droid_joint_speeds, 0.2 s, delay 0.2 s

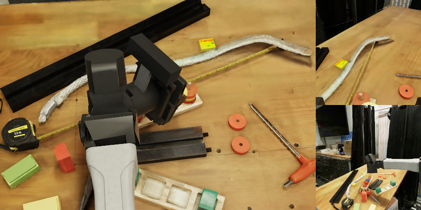R joints 12 127 122 -27 49 28, 590 8 107, 70 -62 -35, -68 -74 -3, 32. Camera 150 -1 777, 52 5 -85, 9 -100 0

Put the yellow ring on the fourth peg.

[-0.01, 0.00, 0.02, -0.03, -0.02, 0.02, 0.70]
